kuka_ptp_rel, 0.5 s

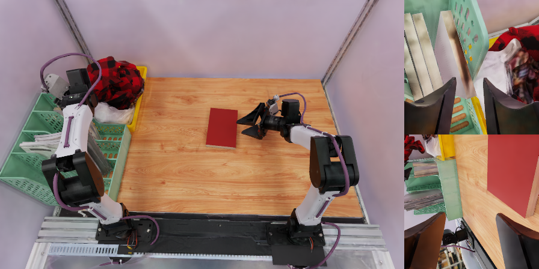R joints 4 103 56 9 -54 53, 388 -129 123, 42 83 -37, -8 -37 -92, 64. L joints 15 91 82 -32 -37 -43, 392 501 230, 42 74 -53, 91 -35 22, 30. Camera -168 13 939, 53 2 -85, 3 -100 -1

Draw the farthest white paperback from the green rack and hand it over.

R: GRIP(64.7)
L: PTP_REL {A1 -0.18, A2 0.38, A3 -1.61, A4 1.93, A5 -0.13, A6 -0.15}
L: GRIP(28.9)
